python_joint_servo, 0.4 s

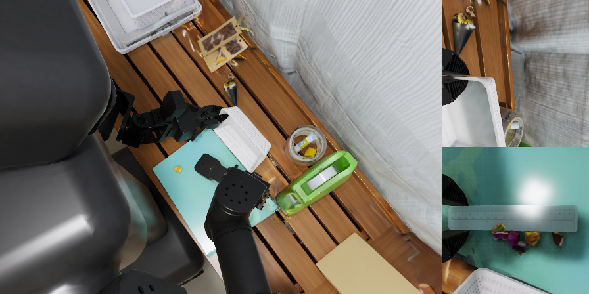R joints -29 -34 88 -95 43 44 58, 270 -134 20, 6 -5 -100, 88 47 3, 30. L joints 11 24 -51 -79 24 -21 33, 317 79 83, 89 -17 -43, -16 -99 8, 3. Camera 149 -207 1104, 12 20 -97, 87 -49 0
right.servo_j([-0.506, -0.593, 1.530, -1.663, 0.742, 0.760, 1.019])
right.gripper.move(0.030)
left.servo_j([0.194, 0.418, -0.895, -1.381, 0.416, -0.369, 0.577])
left.gripper.move(0.003)

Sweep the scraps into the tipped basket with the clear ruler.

right.servo_j([-0.435, -0.439, 1.381, -1.560, 0.719, 0.967, 1.036])
right.gripper.move(0.000)
left.servo_j([0.195, 0.421, -0.895, -1.384, 0.419, -0.360, 0.579])
left.gripper.move(0.000)
